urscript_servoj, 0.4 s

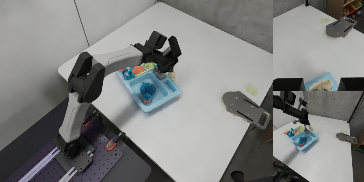R joints -4 125 104 -18 26 26, 574 -100 272, 66 -49 -56, -65 -76 -10, 15. Camera 65 -321 897, 40 36 -84, 66 -75 0
servoj([-0.0733, 2.1814, 1.8109, -0.3060, 0.4588, 0.4613])
rq_move(205)

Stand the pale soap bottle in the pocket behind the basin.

servoj([-0.0912, 2.4339, 2.1805, -0.5892, 0.4178, 0.5519])
rq_move(223)
